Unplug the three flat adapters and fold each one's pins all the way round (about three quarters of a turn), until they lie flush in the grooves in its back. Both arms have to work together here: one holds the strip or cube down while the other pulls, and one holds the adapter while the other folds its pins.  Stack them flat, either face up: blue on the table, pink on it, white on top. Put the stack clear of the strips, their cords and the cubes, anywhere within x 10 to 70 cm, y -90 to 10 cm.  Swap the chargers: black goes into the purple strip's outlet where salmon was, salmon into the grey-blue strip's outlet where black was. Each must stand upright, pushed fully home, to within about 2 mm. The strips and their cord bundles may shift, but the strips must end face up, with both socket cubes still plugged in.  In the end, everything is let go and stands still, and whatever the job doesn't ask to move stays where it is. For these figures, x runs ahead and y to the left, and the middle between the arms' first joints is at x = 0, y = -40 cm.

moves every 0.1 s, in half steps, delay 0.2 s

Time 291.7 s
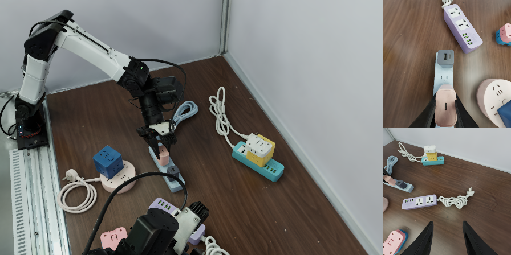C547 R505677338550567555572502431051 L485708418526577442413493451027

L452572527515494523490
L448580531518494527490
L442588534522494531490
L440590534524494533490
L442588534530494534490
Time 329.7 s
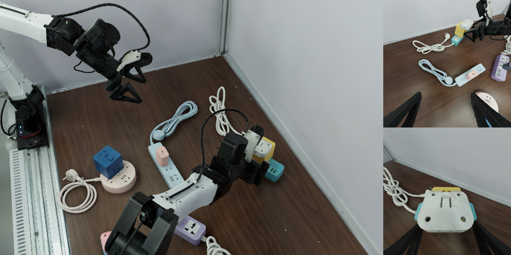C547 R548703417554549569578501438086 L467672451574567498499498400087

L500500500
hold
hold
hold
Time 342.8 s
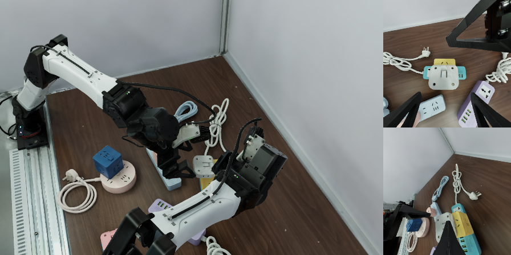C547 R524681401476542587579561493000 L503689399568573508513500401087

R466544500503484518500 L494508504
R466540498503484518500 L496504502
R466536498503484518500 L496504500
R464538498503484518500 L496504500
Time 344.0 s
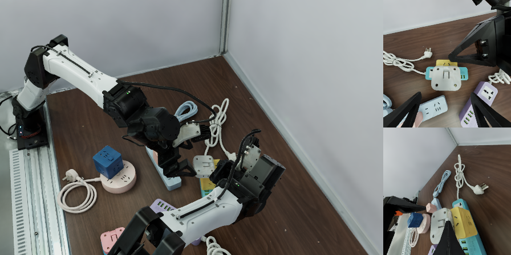C547 R521689401467539586574568498000 L503689400568573511513502401087

R500492500 L500496498
R500492500 L502496498
R502492500 L502496498
R502492500 L502496498
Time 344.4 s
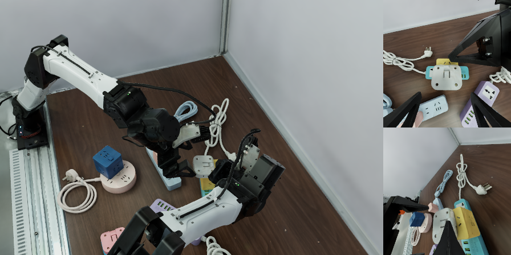C547 R520689401465538586573568499000 L503690401567573511513503401087

R502494500 L502496498
R502492500 L502496498
R502492500 L502496496
R504492500 L502496498
R504492500 L502496498
R504492502 L502496498
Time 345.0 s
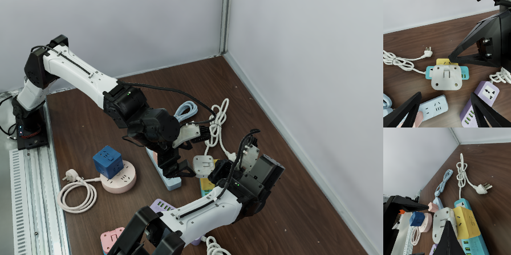C547 R520689401465538586573568499000 L503690401567573511513503401087

R504492502 L502496498
R504490502 L502496498
R510502501506500492500 L514504501496498496500
R516512501509500487500 L528512502494498492500
R516514501509500487500 L526512502494498492500
R512524505507500490500 L528524506496498496500
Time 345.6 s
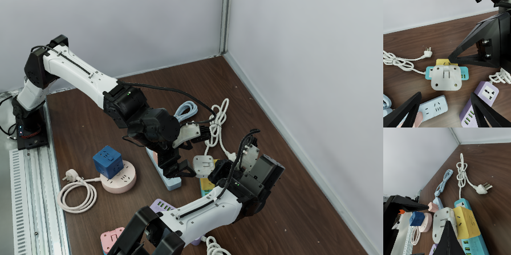C547 R520689401465538586574568500000 L503689400568572510513502401087

R508538506504500494500 L527538510
R506548506 L525544509
R504554504 L520540507
R502556502 L518530503
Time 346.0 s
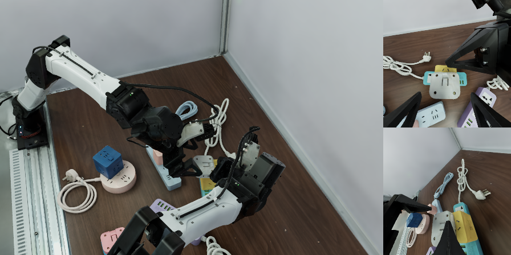C547 R521687402467536587578563504000 L507690401571570510515499401087

R500558500496502504500 L520518501
R500560498494502506500 L522514499
R498560498494502506500 L524514501
R500550500494502506500 L522514501
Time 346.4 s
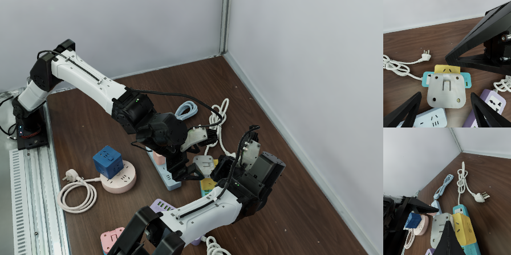C547 R521687403468535588579561505000 L508694401570571511515501401087

R500538500494502504500 L518510501
R500518500 L514506501
L512502499
R500494500 L510500499
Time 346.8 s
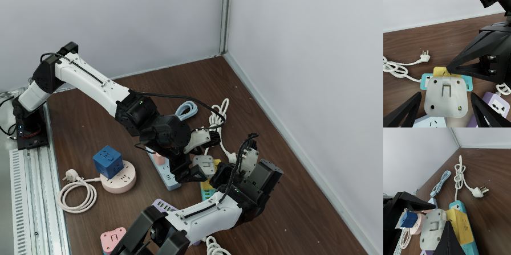C547 R521694402467537587578563503000 L510696402570571511515501401087

R500494500 L510502499
R500494500 L510502499
R500494500 L508502502
R500494500 L506504502
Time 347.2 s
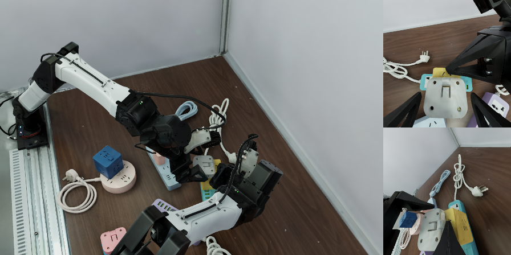C547 R521695402467537587578563502000 L511696401570571510514500401087

R500494500 L502502500
R500494500
R500494500
R500494500
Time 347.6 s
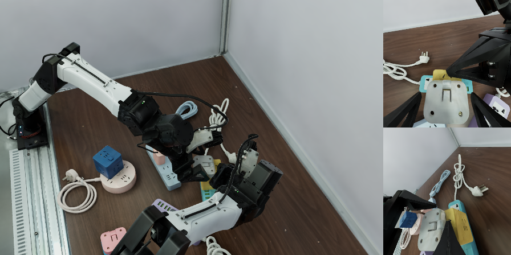C547 R521695403467537587577563502000 L512696402570571510514499401087

R500494500
R500496500
R500496500
R500496500
R500496500
R500496500
R500496500
R500496500
R500494500
R500494500
R500494500
R500494500
R500494502
R500498500 L498500500500498498460
R500500500 L498500500500498498460
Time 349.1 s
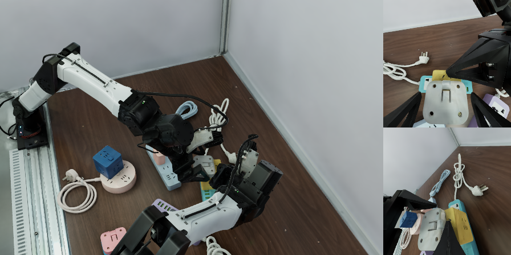C547 R521695402467537587577564502000 L512696402570571509514499401087

R500502500502498500500 L498500500500500498460
R500504500 L498500500500498500460
R498520498498500502500 L500500502500498500460
R496534494492500506500 L500500502500498500460
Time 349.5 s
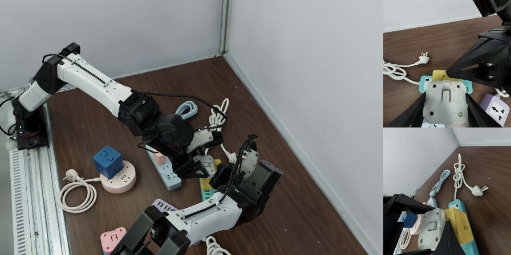C547 R521695402467537587577564502000 L512696402570571509514499401064

R494550492489502509500 L500500502
R489564489485502511500
R489562491487502511500
R489558491487502511500
